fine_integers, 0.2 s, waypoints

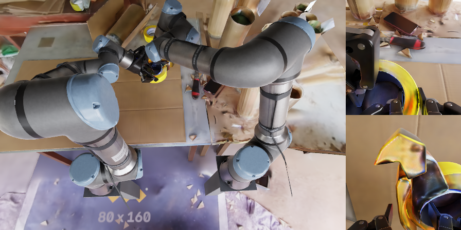R 564 63 150, -2 34 -94, -100 -7 0, 58. L 462 55 141, 4 -64 -77, -100 -7 1, 27. Camera -159 -20 928, 45 -1 -89, -4 -100 -1
56385,6262,15024,-21049,19676,3607,5810,46210,5521,14143,18896,-17587,6786,2675

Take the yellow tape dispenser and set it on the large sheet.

56361,5954,15884,-21058,19676,3621,5827,46341,5595,14242,18902,-17598,6808,2
